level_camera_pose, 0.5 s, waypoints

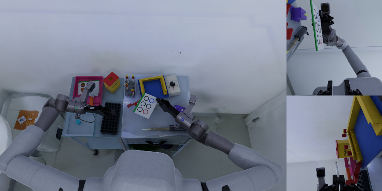R 75 993 411, -75 9 66, 3 99 -10, 3. L -148 938 322, 99 0 -15, 0 -100 0, 22. Camera 1134, 0 92 40, 100 0 0
R519748353425509566503599490003 L463735330599500485500400500022

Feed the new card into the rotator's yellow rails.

R525752350454510588503600491000
